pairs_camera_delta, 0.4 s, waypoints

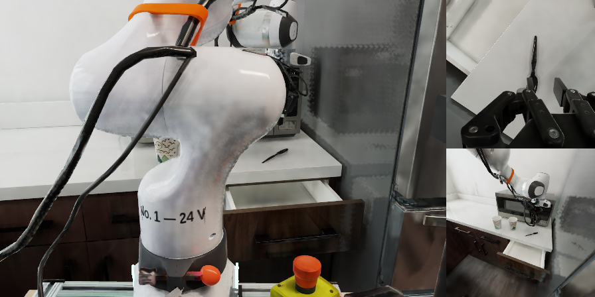R 163 -88 1167, -1 95 32, -76 -21 62, 32. Camera 443, -1 -94 -34

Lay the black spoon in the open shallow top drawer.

position x=-5 y=+109 z=+36 rotation rx=+1.6 ry=+1.9 rz=-0.1 grip=-1
